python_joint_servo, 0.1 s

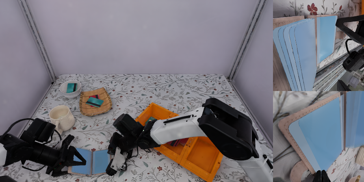R joints 64 131 85 -2 -12 -102, 214 128 15, 10 68 -72, 11 71 69, 0. L joints -24 55 18 -27 38 -43, 130 229 55, 7 -70 -71, 14 -70 70, 56. Camera -165 -3 668, 76 3 -65, 3 -100 -2
right.servo_j([1.123, 2.284, 1.486, -0.031, -0.215, -1.778])
right.gripper.move(0.000)
left.servo_j([-0.415, 0.955, 0.307, -0.474, 0.667, -0.750])
left.gripper.move(0.056)

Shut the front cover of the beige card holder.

right.servo_j([1.122, 2.289, 1.486, -0.050, -0.212, -1.781])
left.servo_j([-0.526, 0.975, 0.384, -0.402, 0.608, -0.904])
left.gripper.move(0.057)
